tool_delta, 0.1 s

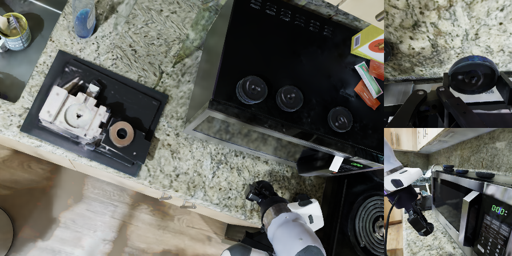R 427 898 45, 19 88 43, -92 1 39, 61. Camera 1006, 24 95 22, 97 -24 0

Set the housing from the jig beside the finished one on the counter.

R490437520506497511460
